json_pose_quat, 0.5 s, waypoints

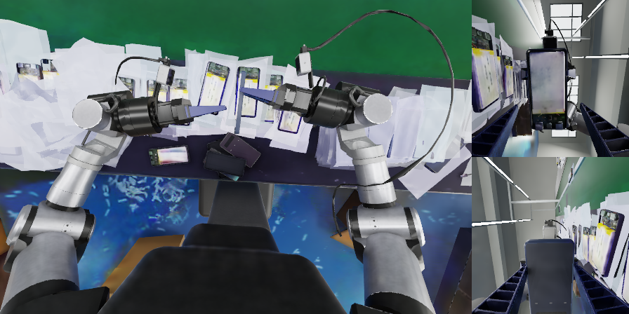R 351 -9 211, 22 98 0, 0 0 -100, 64. L 309 40 215, 22 -98 -2, 1 -2 100, 88. Camera 311 2 716, -23 -1 -97, 6 -100 -1
{"right": {"position": [0.351, -0.009, 0.211], "rotation": [0.705, -0.701, 0.078, -0.077], "gripper": 0.064}, "left": {"position": [0.309, 0.040, 0.215], "rotation": [0.696, 0.709, 0.082, 0.074], "gripper": 0.088}}

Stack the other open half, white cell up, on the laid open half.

{"right": {"position": [0.352, -0.009, 0.211], "rotation": [0.704, -0.701, 0.078, -0.077], "gripper": 0.052}, "left": {"position": [0.317, 0.004, 0.213], "rotation": [0.690, 0.716, 0.082, 0.068]}}
